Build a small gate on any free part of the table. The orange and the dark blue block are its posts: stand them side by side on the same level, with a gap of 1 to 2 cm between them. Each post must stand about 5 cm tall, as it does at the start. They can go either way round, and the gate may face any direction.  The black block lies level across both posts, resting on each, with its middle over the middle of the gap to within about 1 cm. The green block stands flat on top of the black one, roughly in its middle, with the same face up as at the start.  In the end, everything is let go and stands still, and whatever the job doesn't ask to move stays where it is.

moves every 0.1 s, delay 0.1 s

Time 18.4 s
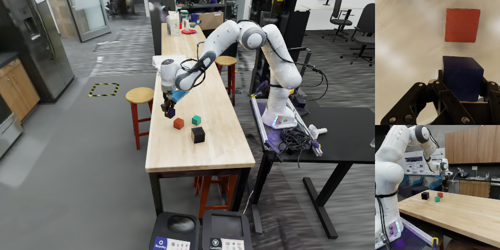C539 R471700524499600502445501417050e577579525

R502495496497500498490
R501497498
R501498500
hold
hold
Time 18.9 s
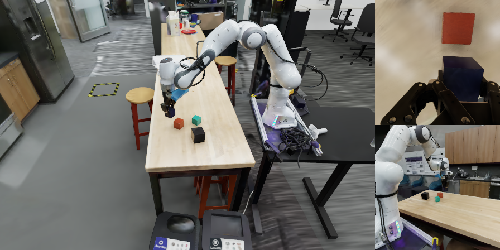C539 R471699523500600500445500417050e577579525

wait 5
R502509500
R503518499
R502527499
R501534499
R499534499
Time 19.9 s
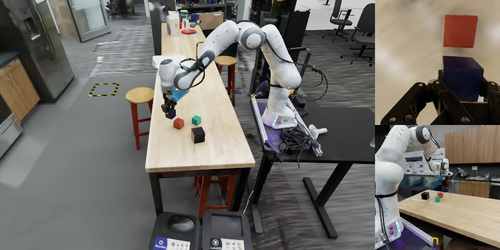C539 R472702523502600500445501417050e576580526

R497533499
R496527499
R495522500501500503490
R495517500501500503490
R495513500501500503490
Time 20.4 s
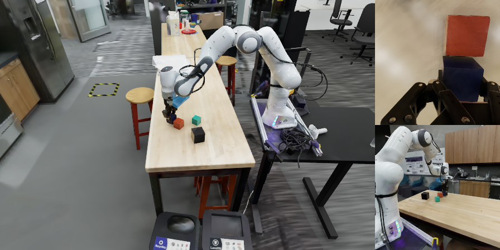C539 R473712523503600499445501417050e573584525

R494509500501500503490
R494507500501500503490
R494505500501500503490
R494505500501500503490
R494505500501500503490
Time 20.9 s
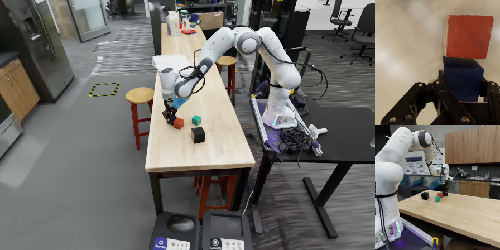C539 R472714523502600499445501417050e572585525

R496505500
R498504500
R499502501
hold
R500498502
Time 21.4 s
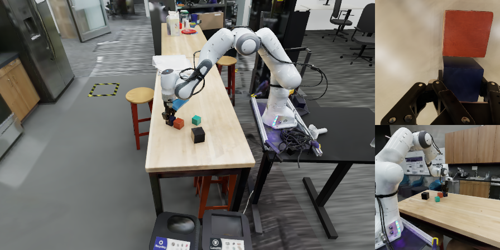C539 R471715523500600500445500417050e571586525

R501498501
hold
hold
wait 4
R501498501500500500538
R501498501500501500538
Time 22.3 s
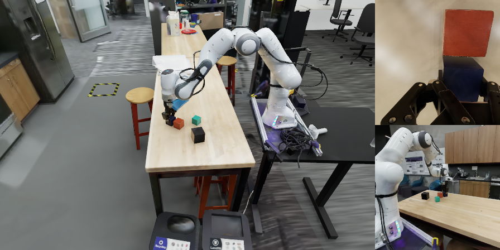C539 R471715523500600500445500417050e571586525

R501498501500501500538
R501498500500500500530
R504490498500499500520
R507482496500499500510
R520473485500492499500
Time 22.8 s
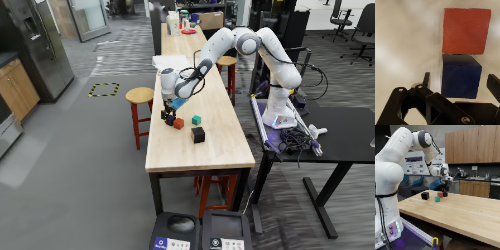C539 R471713523499600500444500417087e572585525

R534468475500486499500
R550468462500476498500
R561469454500469498500
R566474453500464498500
R566478454499462499500
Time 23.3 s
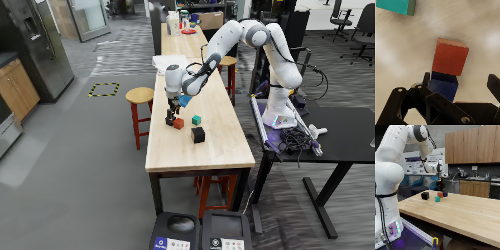C539 R483703509500600501467501405088e582574522

R565483456499462500500
R563486457499462501500
R561489458500465501500
R558491459500467501500
R547493467500474501500
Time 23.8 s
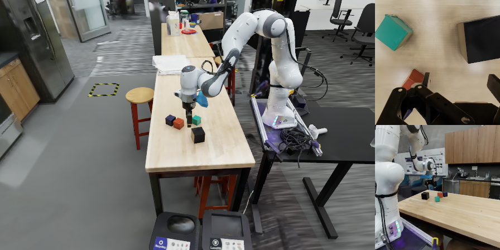C539 R505698491501600500511500401088e595564520

R538495474499480501500
R522497486499488501500
R510498495499493501500
R502498499499496501500
R499498500499497502500
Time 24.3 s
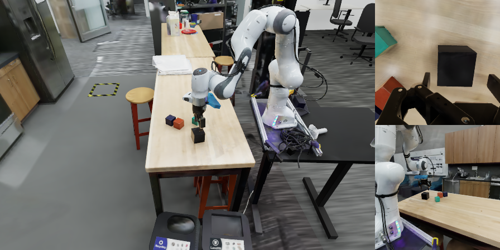C539 R515697484501600501525500403088e602561518

R498498500499497502500
hold
hold
hold
hold
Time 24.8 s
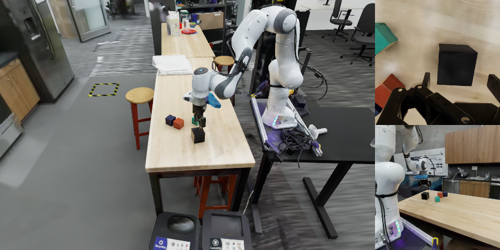C539 R514697484500600500528500404088e602560518

hold
hold
hold
R500508498
R499516498500501499500
R499525498
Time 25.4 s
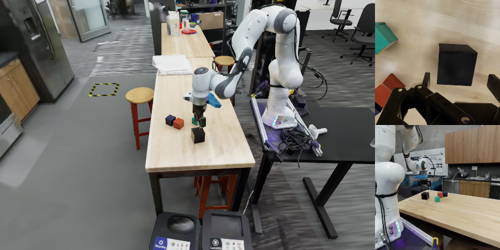C539 R514697484499600500528500404088e602561518

R498533498
R497536498
R496536499
R495531500
R494527501
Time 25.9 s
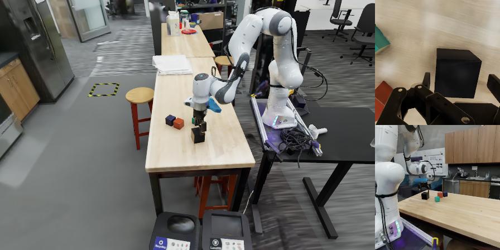C539 R516707484500600499529499404088e597563518

R494521500
R493517500
R493512499
R493509499
R493507499
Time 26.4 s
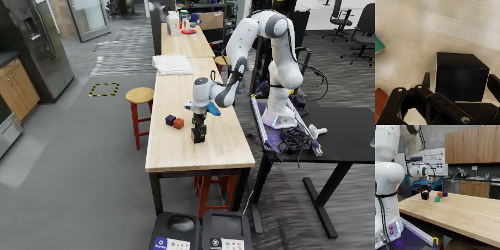C539 R516711484500600499529499404088e593566517

R493506499
R493506499501502500460
R495505498501501500460
R497504498500501500460
R499502499500500500460
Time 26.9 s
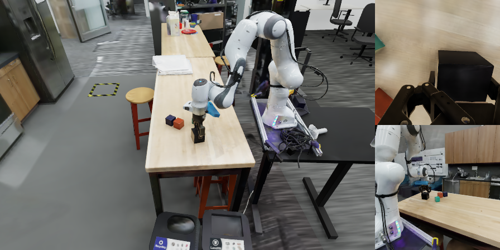C539 R514712484500600500527500404067e592567517

R499492501500500500460
R499483502500500500460
R492470509500495500460
R487459516500490500490
R476450530501482499490
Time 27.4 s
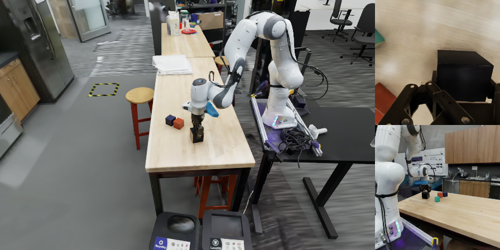C539 R511709484499600500530500404067e592566518

R468447541500476498490
R461452548500471498490
R458460549499468497490
R456470548499467497490
R454479546498466496490
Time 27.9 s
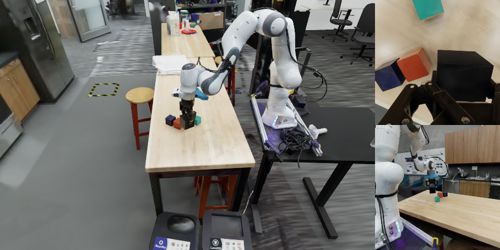C539 R496695500497600502556504417067e594565522

R455490540497470496490
R457498535497474496490
R465504525497480496490
R472506517497485497490
R483503507497490497490
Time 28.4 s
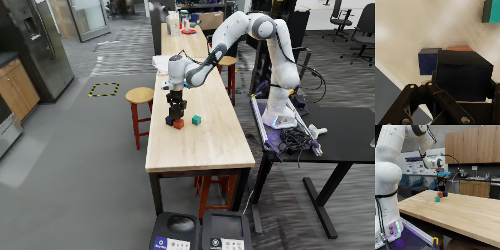C539 R480693518498600502580503440067e586570528

R492499501497493497490
R498495498497496498490
R501492497498497498490
R503491497498497498490
R504491497498497498490
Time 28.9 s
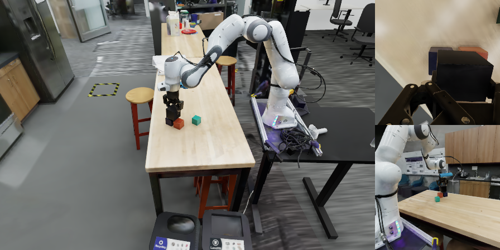C539 R477695519499600502582502443067e582574529

R504492498498498498490
R503494499
R503496500
R503497499
R503498499
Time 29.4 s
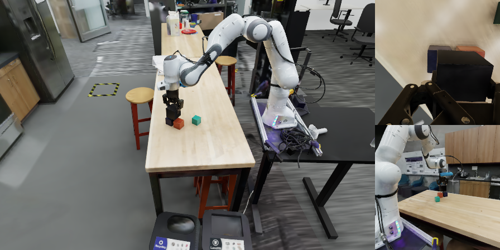C539 R477694519500600500583500444067e583573530

R503499499
R502499500
R502500500
R502500500
R502501500
R502501500
R502501500
hold
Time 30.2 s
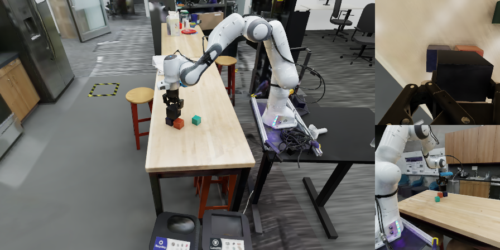C539 R477693518501600500583500444067e583573530

hold
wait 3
R499506501
R500513502500502501490
R499517502
R497519502
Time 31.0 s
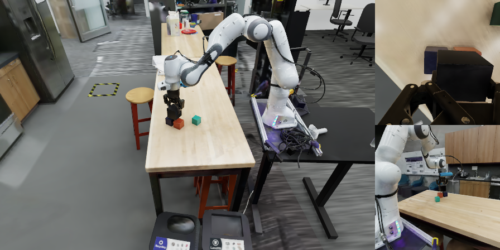C539 R479695519501600500583499444067e583573530

R495517501
R493516500
R492513500
R491510499
R491508500
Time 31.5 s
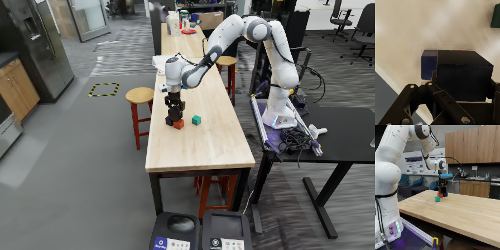C539 R480697519501600500583499444067e583574530

R491507500
R491507500
R491507500
R493507500500501501521
R494505499500500501521
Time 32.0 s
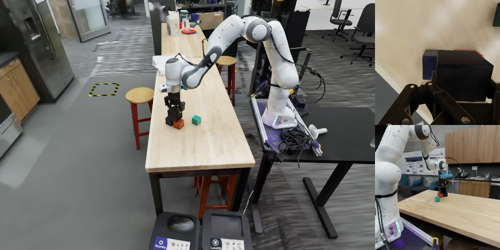C539 R479699519500600500582500443067e582574530

R495502499500500500521
R496499500500500500514
R497488500501500500505
R499479501
R508463502
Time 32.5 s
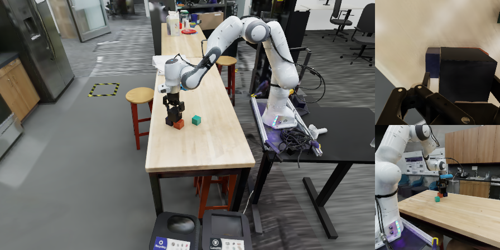C539 R476698519498600499582501443088e583574530

R519449503
R547453507500501497500
R572462510500502497500
R591492513500502497500
R601516515500502497500
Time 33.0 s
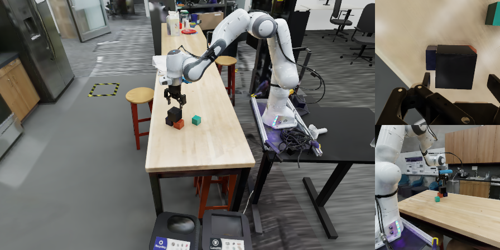C539 R485686520499600500581501441088e590567529

R591534514
R579543513500501500500
R560540510
R546533508
R530518506
